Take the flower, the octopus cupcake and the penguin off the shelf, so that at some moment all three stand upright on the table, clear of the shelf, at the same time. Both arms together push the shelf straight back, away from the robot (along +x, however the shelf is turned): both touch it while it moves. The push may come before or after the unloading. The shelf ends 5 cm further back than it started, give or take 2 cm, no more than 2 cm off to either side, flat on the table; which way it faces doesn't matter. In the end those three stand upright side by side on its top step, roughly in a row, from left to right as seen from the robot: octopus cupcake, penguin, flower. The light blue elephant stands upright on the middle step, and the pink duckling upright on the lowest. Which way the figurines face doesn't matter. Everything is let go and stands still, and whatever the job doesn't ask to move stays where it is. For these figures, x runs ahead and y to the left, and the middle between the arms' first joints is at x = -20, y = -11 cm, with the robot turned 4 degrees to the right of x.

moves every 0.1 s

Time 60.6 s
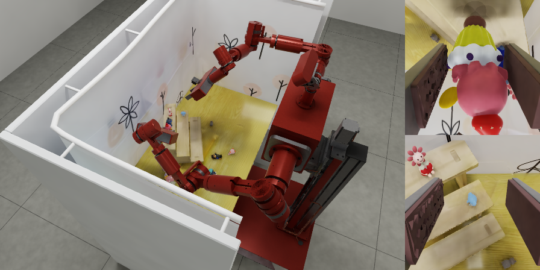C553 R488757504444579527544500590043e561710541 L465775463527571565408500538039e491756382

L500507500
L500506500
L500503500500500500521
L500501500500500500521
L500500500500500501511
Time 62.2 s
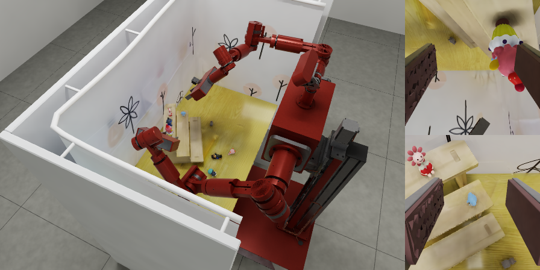C553 R488757504444579527544500590043e561710541 L471768448529573562410498544055e490758376

L551526486498509501487e519535492
L553530492498511502489
L552534503497512502500
L550536512497512502500
L550536516498513502500
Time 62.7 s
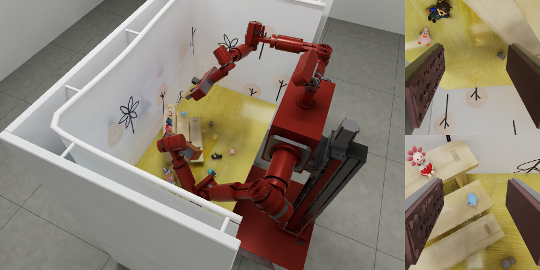C553 R488757504444579527544500590043e561710541 L498786448538577551421498562044e501773376

L549536516498513502500
L549535517497512502500
L549535517497512502500
L549535516498513502500e514511502
L549536516498513502500e510508501
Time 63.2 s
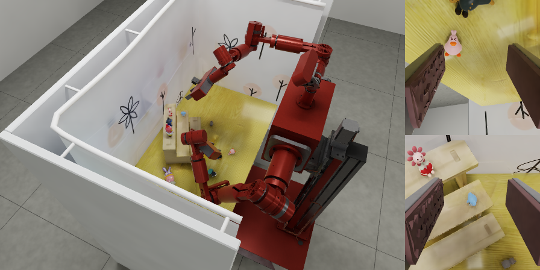C553 R488757504444579527544500590043e561710541 L524804457545581538438498578044e511781380

L542532514497511502500
L537528512497509502500
L526519509499506501500
L517512506500504500500e496498499
L508505503e491496497
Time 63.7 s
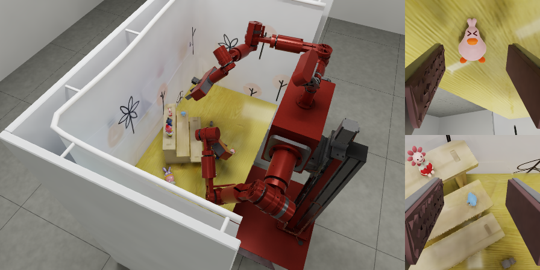C553 R488757504444579527544500590043e561710541 L539815462548582530449499586044e515783382

hold
hold
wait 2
L504504502498499503500
L507510503497497505500
L510514505498498503500
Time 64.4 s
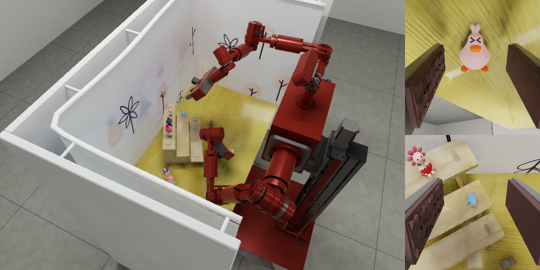C553 R488757504444579527544500590043e561710541 L540818463544585528446500584044e516783382

L510517506
L508514505
L506511503
L503505502500500501493
L501501501500500501493
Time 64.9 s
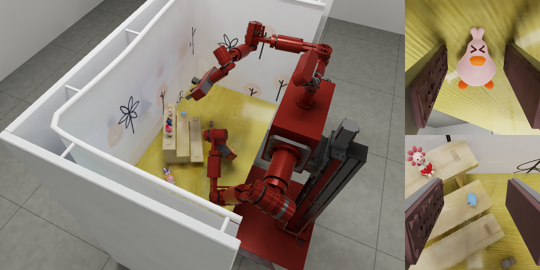C553 R488757504444579527544500590043e561710541 L543824464543586528446500584039e519785383

L500500500500500500485
L500500500500500500485
L501500500500500500485
L500500500500500500485
L500500500500500500485
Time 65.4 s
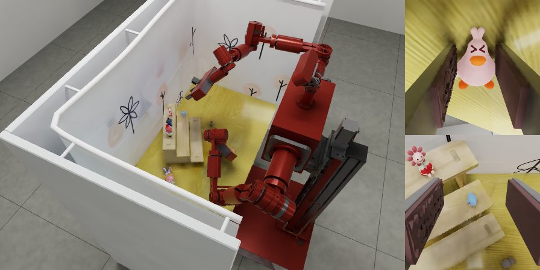C553 R488757504444579527544500590043e561710541 L543824464543586528446500584026e519785383

L500500500500500500493
L500500500500500500493
L500500500500500500493
hold
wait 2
L500491500
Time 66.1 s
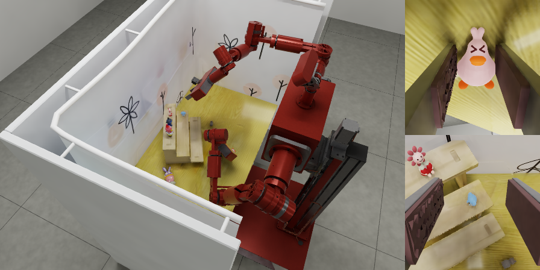C553 R488757504444579527544500590043e561710541 L543824464543586528446500584026e519785383

L499483501
L493481505503503506490
L488483508506506513490
L480485514510510521490
L473487518512514526490
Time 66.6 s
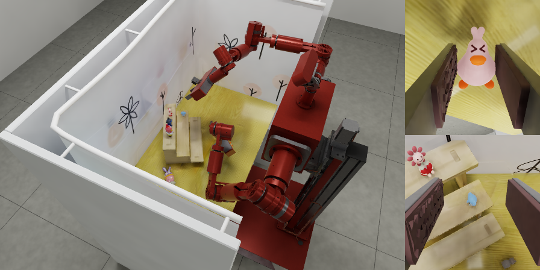C553 R488757504444579527544500590043e561710541 L537815469526590534459479589026e515781386

L471486520512514528490
L471487519512514529490e499498503
L471487520513514529490e517511501
L472488519513514528490
L472489518511514528490
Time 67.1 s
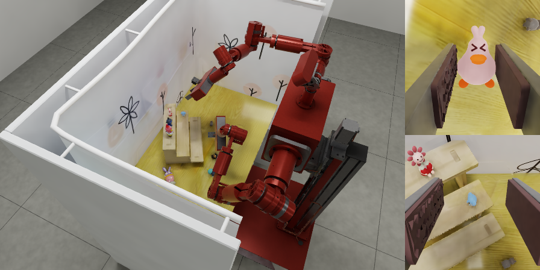C553 R488757504444579527544500590043e561710541 L521808479489584553504448585026e519783387

L473490517509514528490e535522494
L474492515503513529490
L474494513498512530490
L474494513497513531490
L474495512497512531490
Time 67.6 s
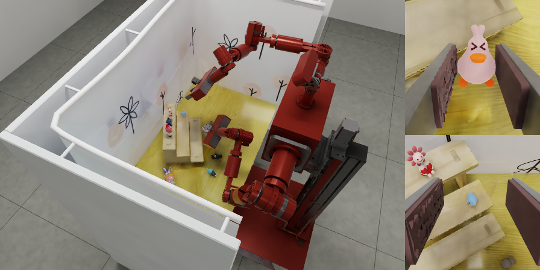C553 R488757504444579527544500590043e561710541 L506804487460569561553463576026e533790386

L474496512497512531490
L475496512497513530490
L479500509497511526490
L484504506498508522490e505508484
L491511503499504511490e512507489
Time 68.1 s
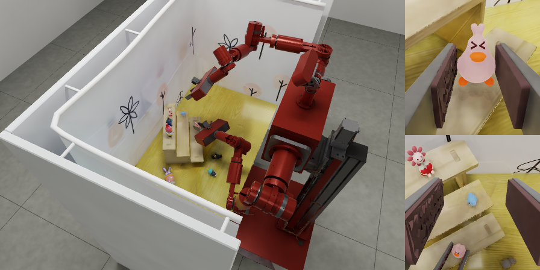C553 R488757504444579527544500590043e561710541 L496803493445549568576497564026e537794380

L495516501
L498510501
L499502500e506501500
Le506501501
hold
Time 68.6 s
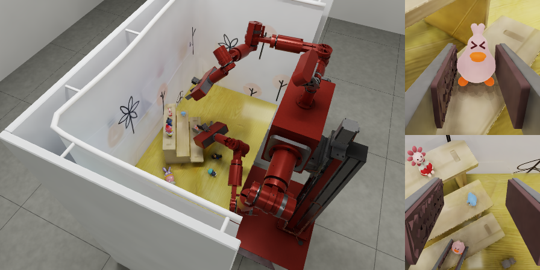C553 R488757504444579527544500590043e561710541 L495807492445549568577498564026e540796378

hold
hold
L501504500
L501507500
L500507500
L500505500e518503500
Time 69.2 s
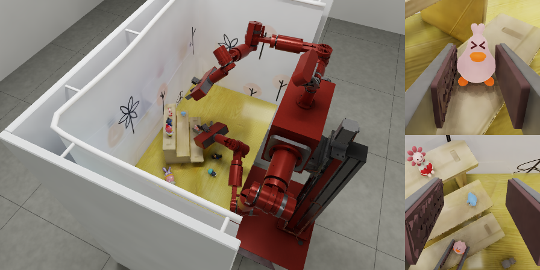C553 R488757504444579527544500590043e561710541 L495808493445548568577498564026e540796378

L500503499e520503501
L501502500
L500501500500500500518
L500500500500500500518
L500500500500500500509
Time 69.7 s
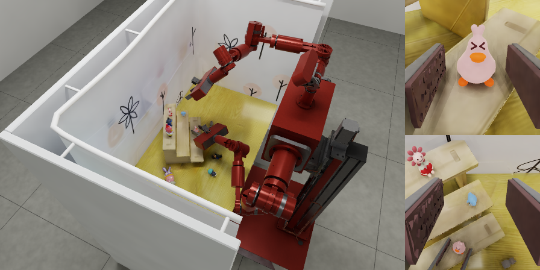C553 R488757504444579527544500590043e561710541 L495810492445549568577498564043e545797377

hold
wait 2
L503493496
L506487493
L510479488e514502500
L514472484e517502501
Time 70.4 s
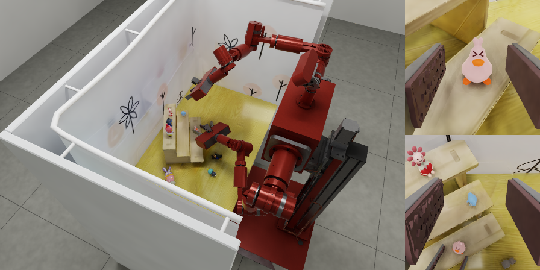C553 R488757504444579527544500590043e561710541 L498803489445548568577498564043e548797377

L516468483
L515468483
L511477488
L507486492
L503494496
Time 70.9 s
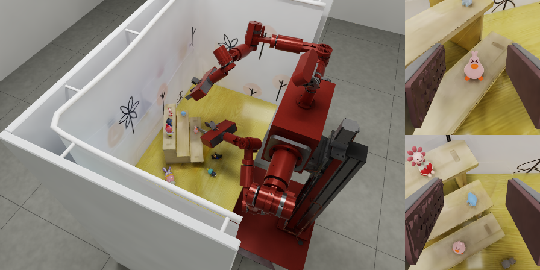C553 R488757504444579527544500590043e561710541 L503790482445548568577498564043e554797379

L501498499
hold
hold
hold
hold
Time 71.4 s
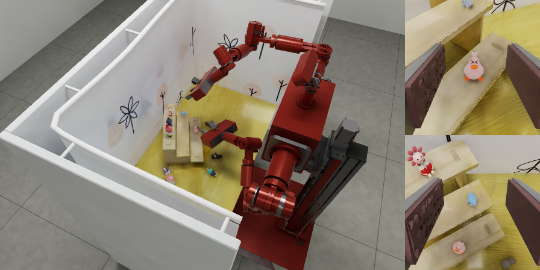C553 R488757504444579527544500590043e561710541 L503790482445548568577497564043e554797379

hold
hold
hold
hold
hold
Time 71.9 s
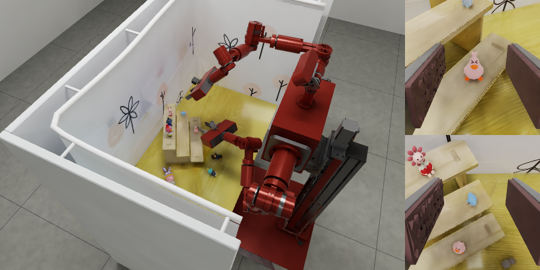C553 R488757504444579527544500590043e561710541 L503790482445548568577497564043e554797379

hold
hold
hold
hold
hold
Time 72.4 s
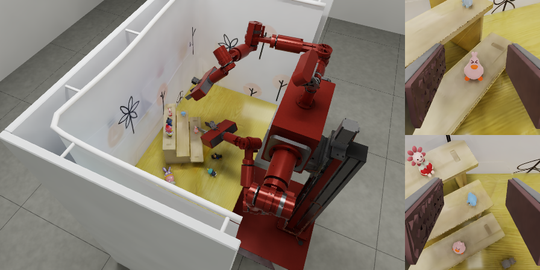C553 R488757504444579527544500590043e561710541 L503790482445548568577497564043e554797379

done
